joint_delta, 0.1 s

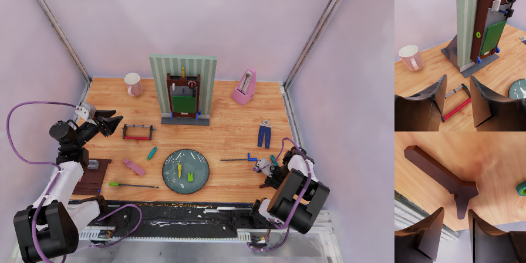R joints -33 78 35 -48 -1 -96, 133 -436 20, -2 1 -100, 90 -45 -2, 38. L joints 15 60 28 36 52 -2, 333 253 254, 80 -60 3, -60 -80 0, 36. Camera -120 -49 917, 50 -1 -86, 1 -100 2

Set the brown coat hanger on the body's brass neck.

R502510492535501507501 L500500500500500500499
